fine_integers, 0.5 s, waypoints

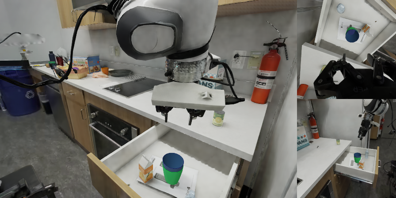R 522 -198 311, 29 17 -94, -47 88 2, 66. Camera 162 -385 537, 71 61 -37, 65 -76 0
52153,-19793,31143,-6835,27300,1386,6622

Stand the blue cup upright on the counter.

54377,-22076,13904,-2740,29596,2230,2781
